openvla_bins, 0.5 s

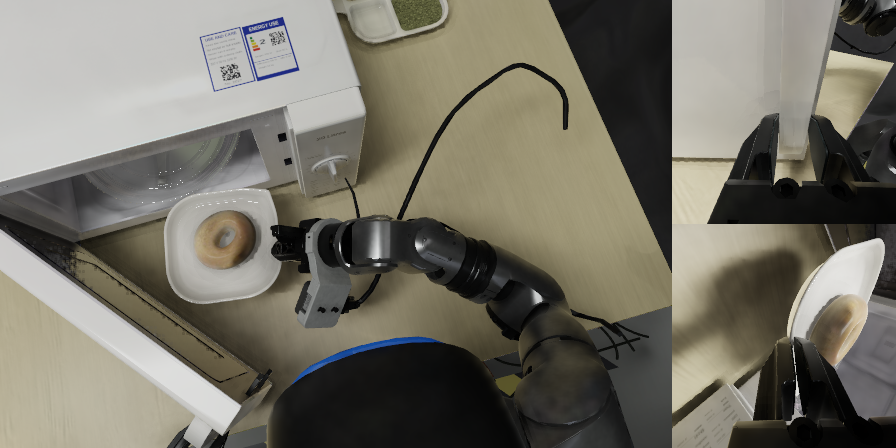R -73 34 622, -68 10 73, -73 -11 -67, 3. L -139 232 560, 57 -74 35, 82 55 -17, 21. Camera 708, 0 -25 -97

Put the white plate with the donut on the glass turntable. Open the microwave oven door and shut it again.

109 114 129 128 133 144 0 128 128 128 128 128 128 0
